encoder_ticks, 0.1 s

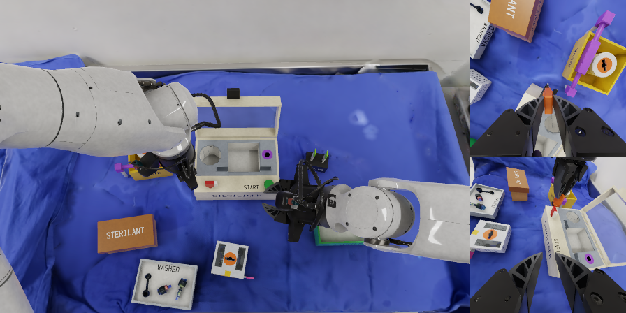R joints 10 -25 -48 -132 47 19 0, 305 -57 108, 30 61 -73, 95 -15 26, 23. L joints -36 -74 65 -106 67 -36 7, 376 131 99, 1 -1 -100, 87 49 0, 21. Camera 115 21 825, 37 0 -93, -1 -100 0
2166,1767,1505,543,2588,2261,2045,23,1636,1208,2782,842,2812,1637,2132,21

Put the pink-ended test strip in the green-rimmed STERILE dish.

2166,1767,1505,543,2588,2261,2045,24,1600,1216,2778,830,2810,1618,2151,21
